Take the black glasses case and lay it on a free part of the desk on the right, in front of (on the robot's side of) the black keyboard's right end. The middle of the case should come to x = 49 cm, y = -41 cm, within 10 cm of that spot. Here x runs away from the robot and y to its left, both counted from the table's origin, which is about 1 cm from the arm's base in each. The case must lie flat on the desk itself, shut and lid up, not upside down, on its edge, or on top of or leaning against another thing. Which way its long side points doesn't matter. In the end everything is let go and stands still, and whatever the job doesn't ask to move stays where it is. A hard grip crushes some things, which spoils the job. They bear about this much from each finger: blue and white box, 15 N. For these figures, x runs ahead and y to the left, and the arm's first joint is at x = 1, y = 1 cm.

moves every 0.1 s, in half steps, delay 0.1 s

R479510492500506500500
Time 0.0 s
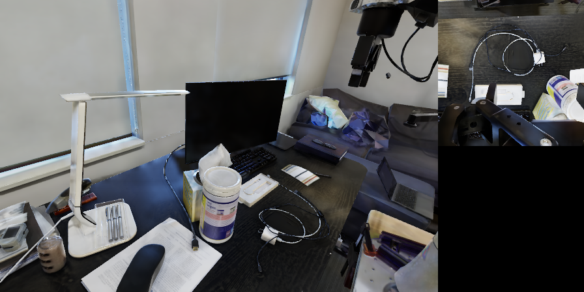C527 R586523387498599490433491426089e657462297

R462520483501512498500
R427536467503520499500
R399548455503524499500
R370562443503530499500
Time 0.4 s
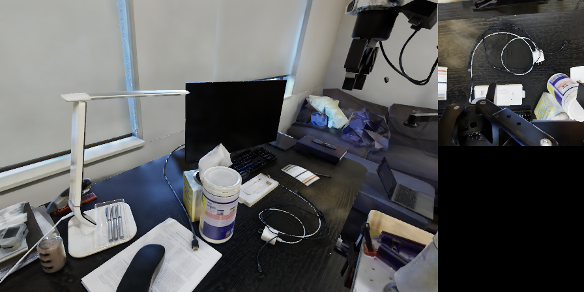C527 R579526384498600491428492431089e655462298

R354572434503532499500
R344580432503536499500
R340582430501538498500
R340582430501540498500
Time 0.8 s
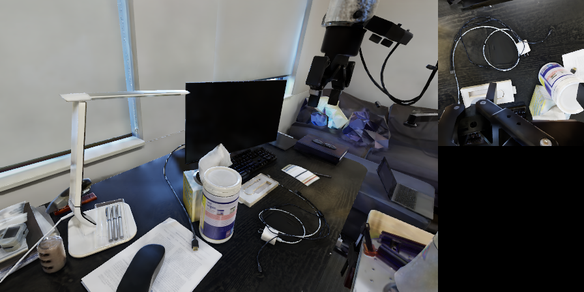C527 R557537373498600493418494443089e649459300

R340582432501542498500
R337582433501542498500
R335580432500544500500
R332578433498544499500
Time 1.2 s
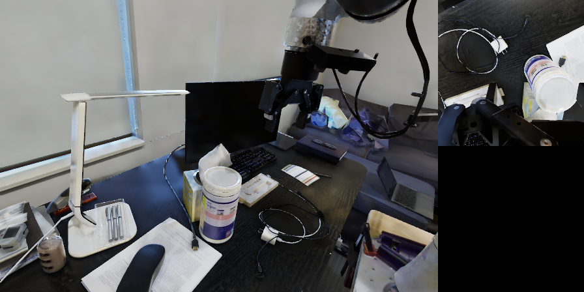C527 R535550363498600496408497460089e637455306

R331578432498544499500
R328582433496544498500
R327586434497544496500
R331594441499542497500
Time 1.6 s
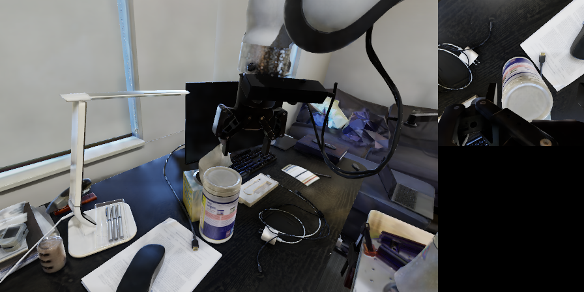C527 R512562351498600497402497481089e620454316

R331600441500542496500
R334608442499540497500
R334614442499538497500
R341620446499536497500
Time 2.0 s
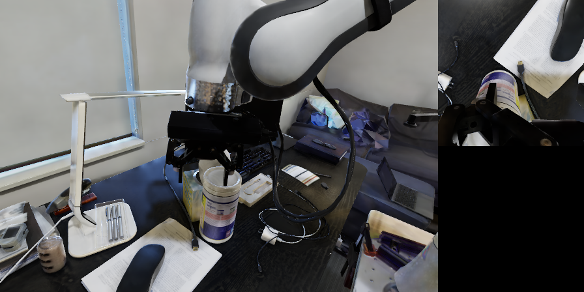C527 R491576342499600499400499500089e600460328

R347624449499534497500
R366618459499532497500
R384610468501530498500
R407588480503524499500
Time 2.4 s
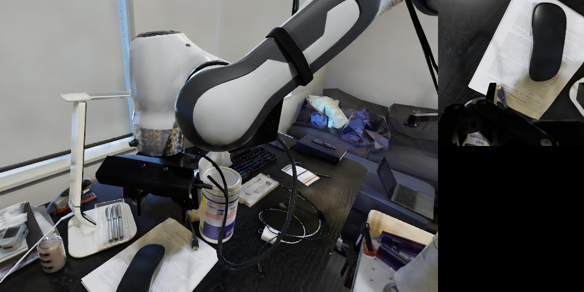C527 R474594333500600499401501516089e580471336

R425568489503516499500
R447538498504510502500
R464516504504506502500
R478502509
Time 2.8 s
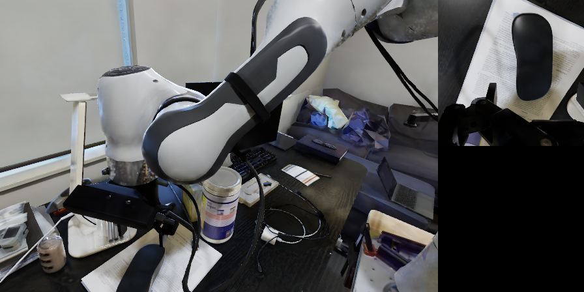C527 R466603331501600498402501522089e571479338

R487496509
R489494508
R492496507
R495498504
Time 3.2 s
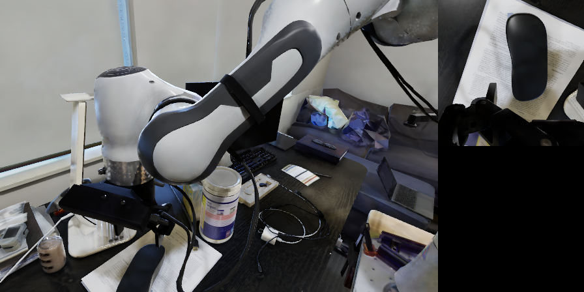C527 R465602332500600499403500523089e570480338

hold
hold
hold
hold
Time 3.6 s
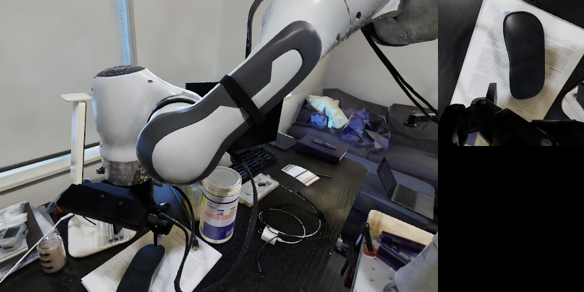C527 R464602332500600500403500523089e570480337

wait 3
R500522500500496500500
R498544499500494500500
R496574498500490500500
R490596497497486501500
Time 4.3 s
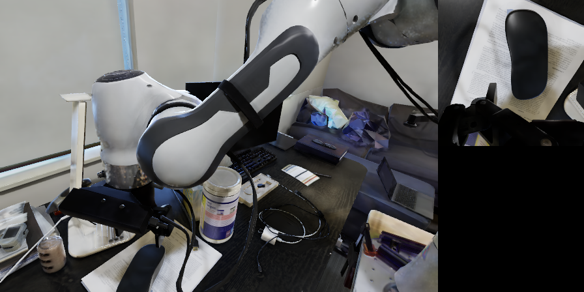C527 R465606332502600501402501522089e568482338

R486610497498484504500
R484614496498484504500
R483606498497486505500
R484596496497490505500
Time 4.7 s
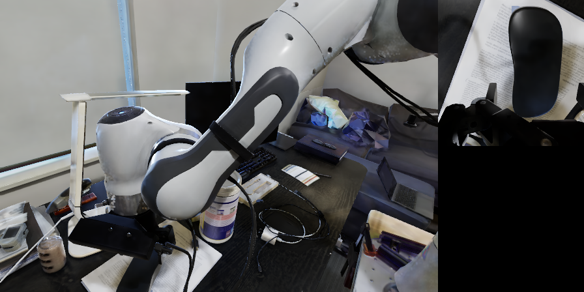C527 R466622332503600501401502517089e563490338

R483578498497492505500
R485564499497494505500
R485544499497494505500
R485532499497494505500
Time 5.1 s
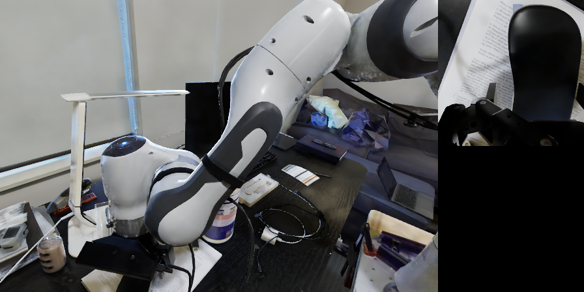C527 R465634332503600501401503516089e558496339

R487518500497494505500
R487508500499494506500
R489502499499496506500
R490500497500496504500
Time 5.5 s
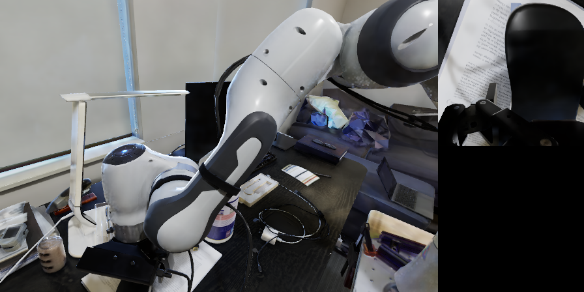C527 R465636332502600501401502515089e557499339

R492500498498496504500
R492500498
R494500499
hold
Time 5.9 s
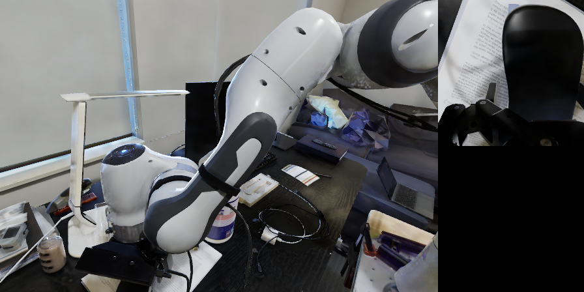C527 R464636332501600501401501514089e557499339

hold
hold
hold
hold
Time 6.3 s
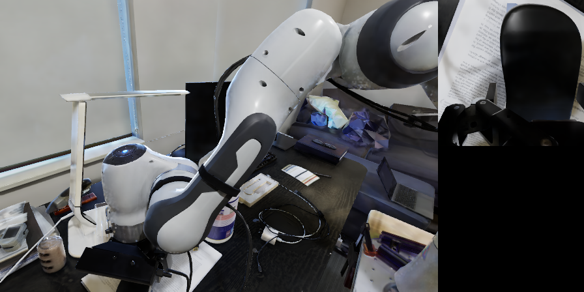C527 R463636332501600501401500513089e557499339

hold
R503500499500502500460
R503500499500502500460
R503500499500502500460
R504500497500500500460
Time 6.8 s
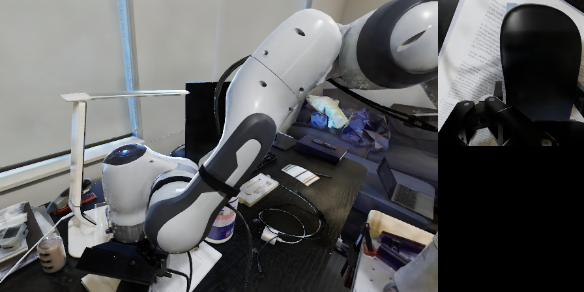C527 R463636332500600500401500513067e557499339

R504500497500500500460
R504500497500500500460
R504498497500500500460
hold
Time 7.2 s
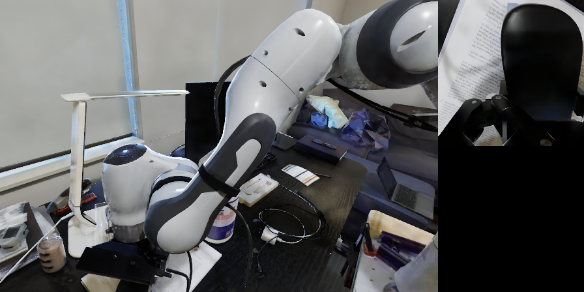C527 R463636332500600500401500513067e557498339

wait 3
R504484497
R506472496
R508442497
R510416498
R519380498
R533354497
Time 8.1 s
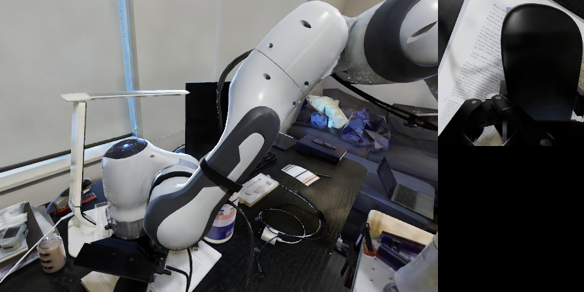C527 R463629331499600500401499514067e560493338

R568334494
R598324494
R640340493
R672358493
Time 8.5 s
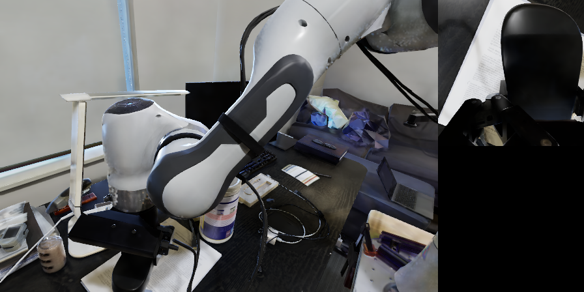C527 R469608328498600499401498514067e571479335

R700392494
R717418494
R720438504504496497490
R717450514504492500490
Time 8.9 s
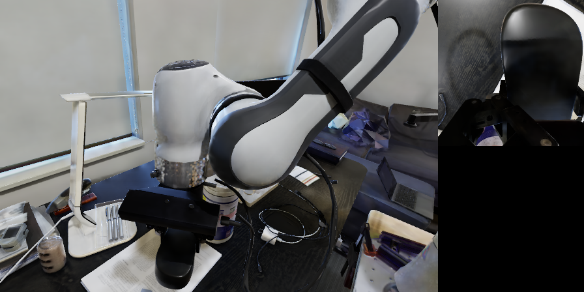C527 R496596325502600498401502514067e592463328

R711456540505488503490
R703458559506484505490
R691460588508480506490
R678462609508476506490
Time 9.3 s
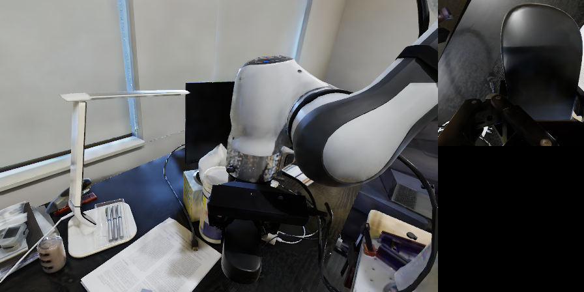C527 R525593330503600497400503508067e615455319

R657468632508474506490
R640472643506472505490
R620478656504470505490
R608484663505468503490
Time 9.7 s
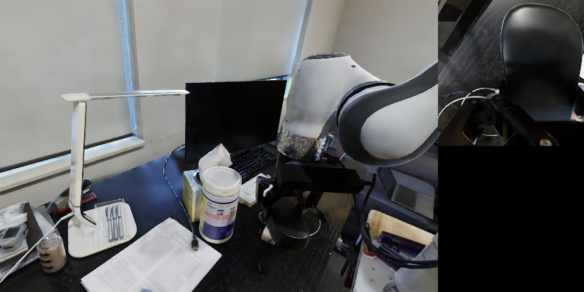C527 R548591349501600497400501497067e632454313

R599486672506466501490
R596490677507466499490
R589492682507466499490
R587496686507464499490
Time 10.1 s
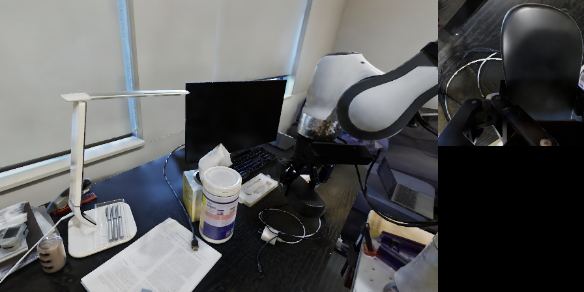C527 R563591372498600498401498483067e636454314

R579502693506464496490
R574506699505464494490
R565514708505464491490
R558520716505464491490
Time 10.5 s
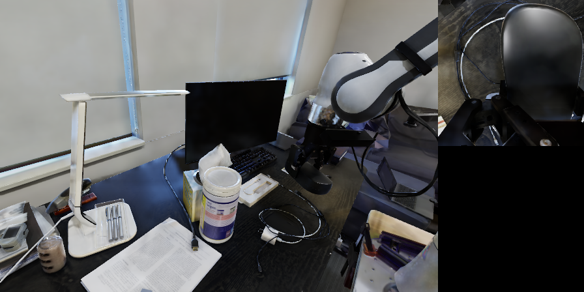C527 R575591396496600498405495468067e632454322

R547530721505464489490
R534536724503466490490
R519548723502468492490
R508558722500470491490
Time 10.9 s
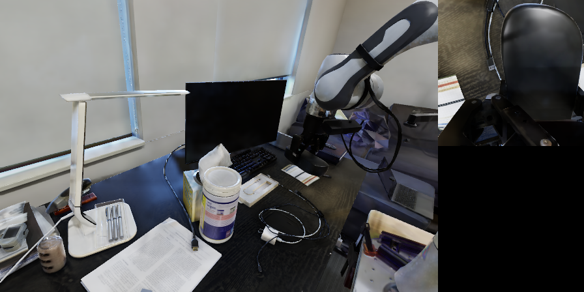C527 R582594423496600500411497455067e620456338

R503586706500472491490
R501610687497472492490
R496628648496476494490
R491636619498478495490
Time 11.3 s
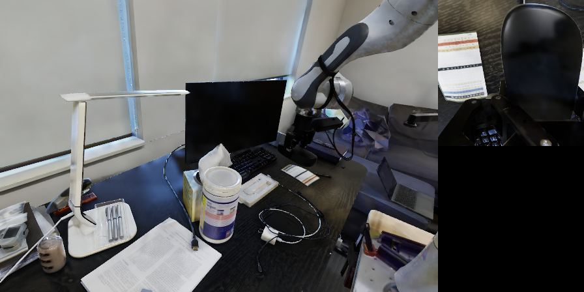C527 R584606447499600501416499445067e606466357

R487624588499484497490
R484606566498488499490
R483576552499492502490
R483552543499494502490
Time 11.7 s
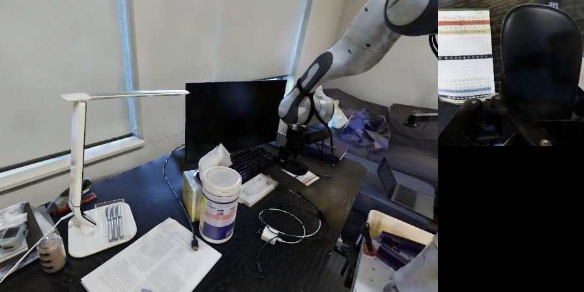C527 R585623455501600500419501441067e599477370

R483528534501494503490
R484512528501494503490
R484504523501496503490
R485500521
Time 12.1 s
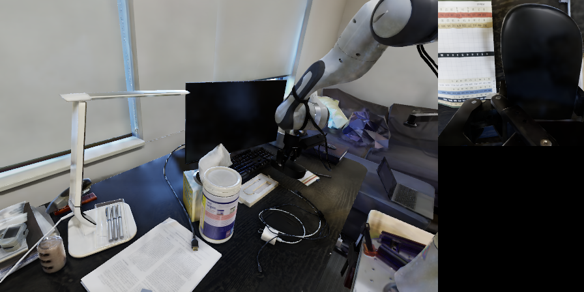C527 R584627457502600500419501441067e598481373

R486500520
R486502518
R490502515
R495504511
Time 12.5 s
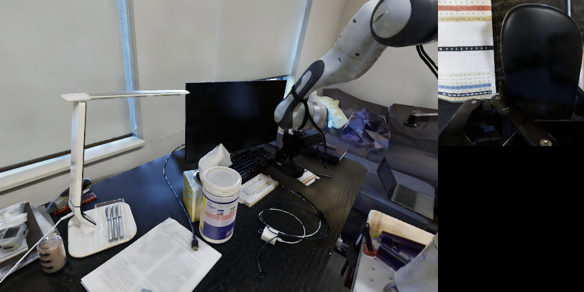C527 R583626459500600501420501440067e598481374

R499504506
hold
hold
R501498494
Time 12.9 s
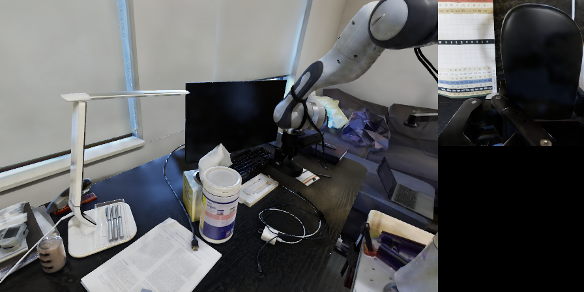C527 R582627460500600501420500440067e598482375

R503496495
R502496496
R502496496
R502496496
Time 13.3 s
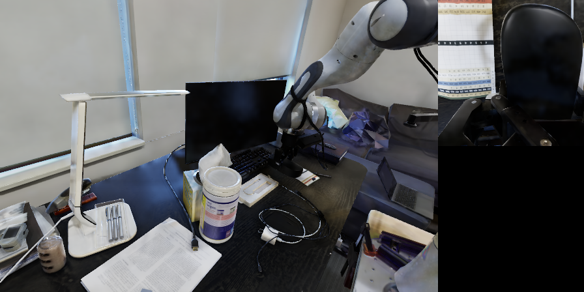C527 R582627460500600500420500440067e598482375

R501496498
R501496498
R501496498
R501496498
R501496498
R501496498
R501496498
R501498498
hold
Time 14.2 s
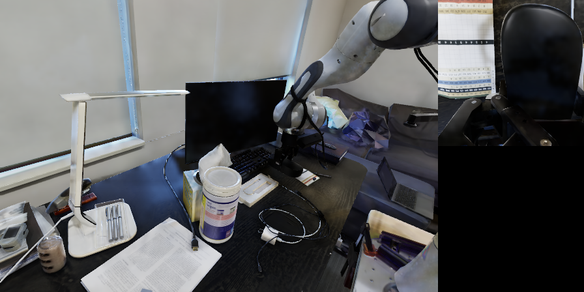C527 R582627460500600500421500439067e598482375

hold
R504500497
R503510499
R503518499
R503530499
R502542501
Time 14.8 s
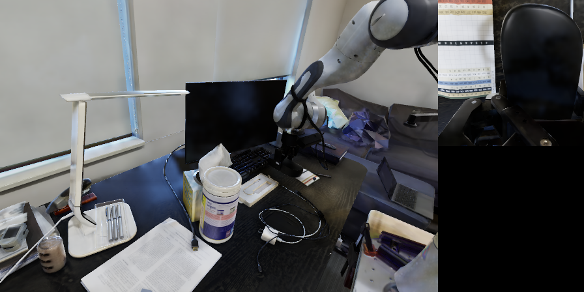C527 R582627459500600500420500440067e598482375

R500550504
R498554508
R495548511
R493542514
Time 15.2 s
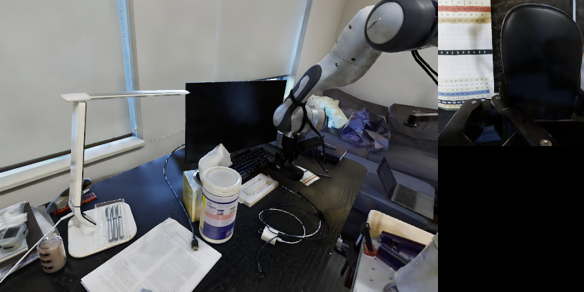C527 R584632457502600498420500439067e597484376

R491534518
R491530518
R490524520504500505490
R490522520504500505490
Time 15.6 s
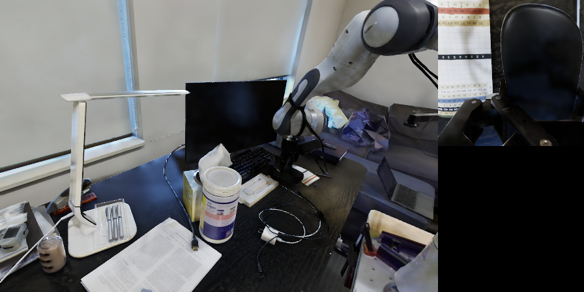C527 R584634457502600498420500439067e597485377

R490520520504500505490
R490520520504500505490
R489520517
R490518515
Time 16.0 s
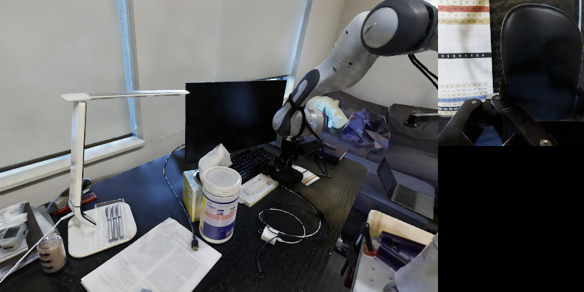C527 R583634458501600499420500440067e597486378

R493514510
R496508507
hold
hold
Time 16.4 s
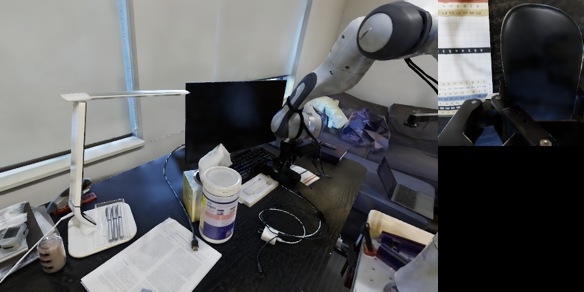C527 R583637459500600500420500440067e597488379

hold
R499498497
R500498496
R500498496
R502498496
R502498496
R502498496
R502498496
R502498496
R502498496
R502498496
R502498496
R502498496
R502498496
R501496498
R501496498500500500517
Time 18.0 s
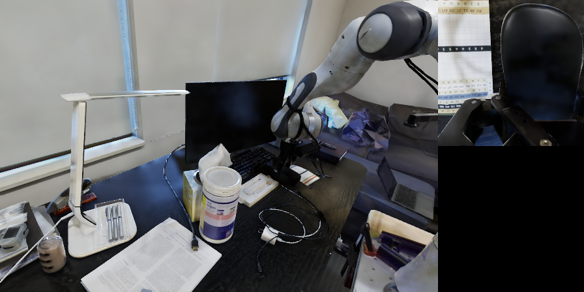C527 R582637460500600500420500439067e597488380

R501496498500500500517
R501496498500500500517
R501498498500500500511
hold
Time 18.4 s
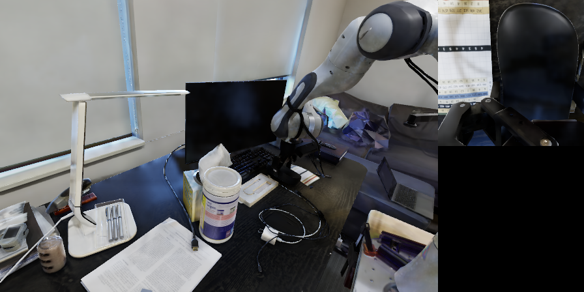C527 R582636459500600500420500439084e597488379

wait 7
R500486500
R500472500
R500446500
R502424496
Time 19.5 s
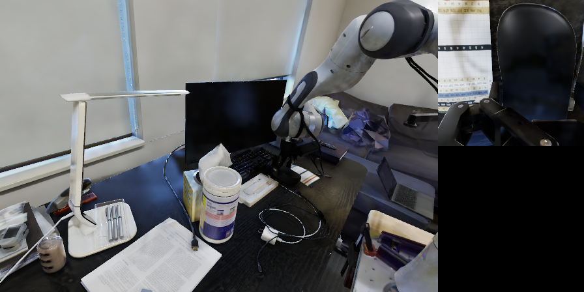C527 R582634460499600501420500440084e598486378

R504396493
R504376488
R503370486
R504372484496500494500
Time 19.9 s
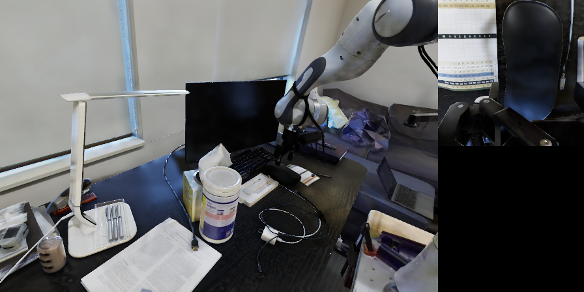C527 R582619461498600501421499439084e601478372

R505390482496500494500
R505408482496502494500
R505444485498502495500
R506472488499504493500
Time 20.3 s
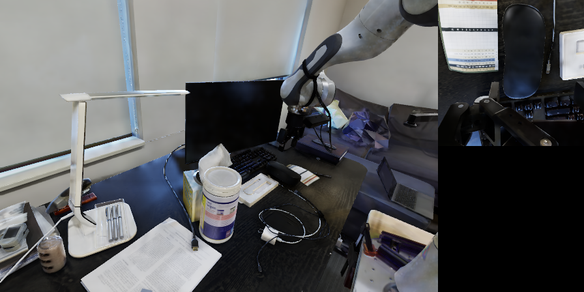C527 R582603461497600501421498438084e604471366

R508492488497504492500
R507500490497502492500
R505502494497502492500
R505500496497502492500
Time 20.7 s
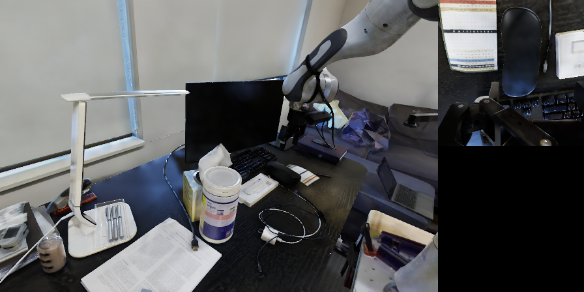C527 R582603460498600500421498438084e605470364

R503498499498502495500
R500498500
hold
R500498504
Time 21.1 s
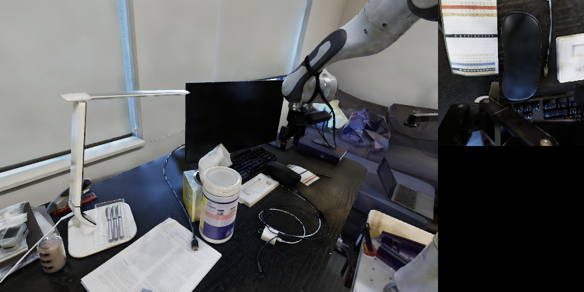C527 R582603459500600500421500439084e604470364

R500498504
R500498504
R498500504
hold
hold
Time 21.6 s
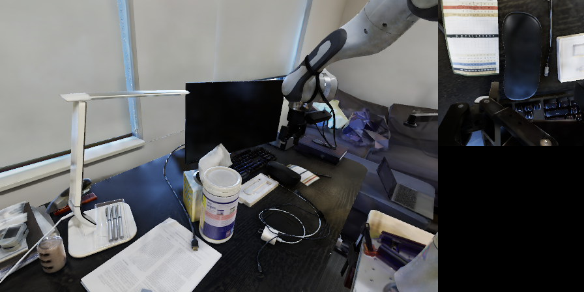C527 R583602459500600500421500439084e604470364

hold
hold
hold
hold
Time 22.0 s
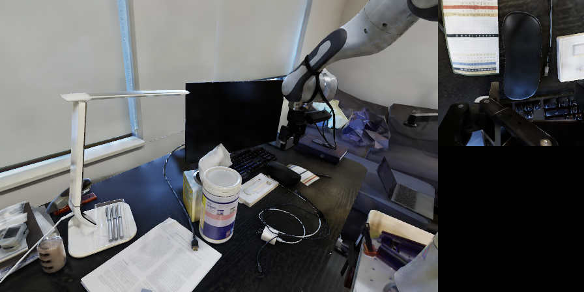C527 R583602459500600500421500439084e604470364

hold
hold
hold
hold
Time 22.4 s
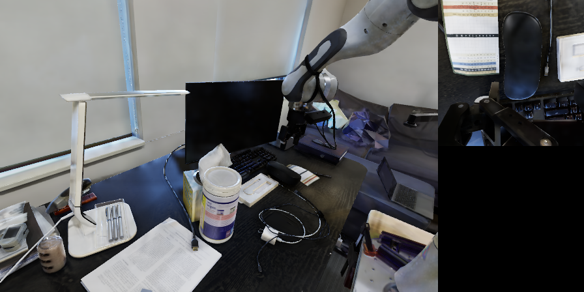C527 R583602459500600500421500439084e604470364

hold
hold
hold
hold
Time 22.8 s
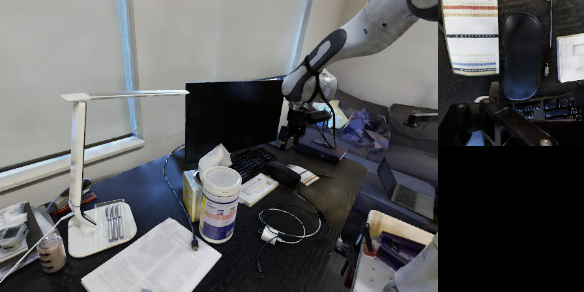C527 R583602459500600500421500439084e604470364

done
